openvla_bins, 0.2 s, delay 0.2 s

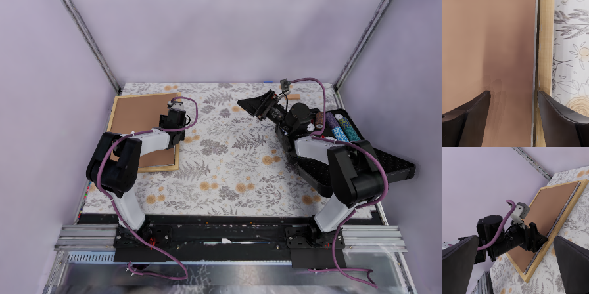R 85 -156 785, -75 -63 19, 31 -8 95, 88. L -225 -65 984, -27 -30 92, 95 7 30, 56. Camera 854, -2 -51 -86

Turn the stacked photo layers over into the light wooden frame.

128 128 128 128 128 128 254 122 128 126 129 123 125 163
